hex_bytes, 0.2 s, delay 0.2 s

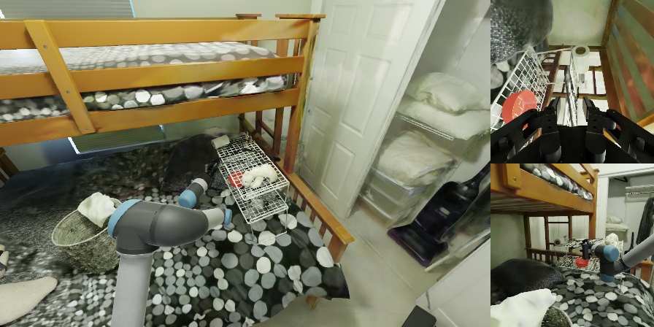R -172 701 893, 30 10 95, 1 -99 10, 35. Camera 1075, 0 60 80, 100 0 0

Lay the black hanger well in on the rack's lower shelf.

8008008007F680580295A
